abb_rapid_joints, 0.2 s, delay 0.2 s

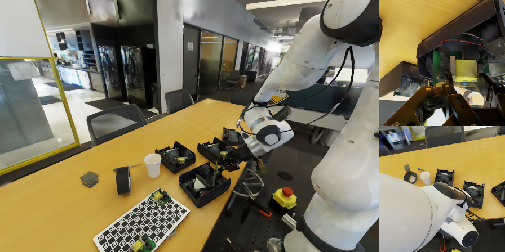R joints -23 2 -7 -159 98 140 -154, 390 -105 104, 59 39 -71, -54 84 1, 35. Camera 117 462 603, 59 -68 -42, -74 -67 4
MoveAbsJ [-23.3,2.3,-6.7,-159.2,98.4,139.8,-154.5], vmax, fine, tool0;
g_MoveTo 34.7;

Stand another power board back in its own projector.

MoveAbsJ [-22.9,3.0,-6.2,-159.6,101.0,139.8,-157.6], vmax, fine, tool0;
g_MoveTo 0.4;
